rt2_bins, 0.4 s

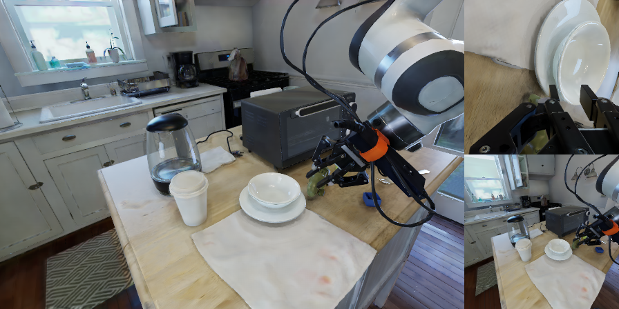R 524 54 94, 58 26 -77, 70 31 64, 30. Camera 289 477 404, 71 -53 -46, -63 -78 -6

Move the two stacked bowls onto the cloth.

0 132 131 121 128 128 128 167
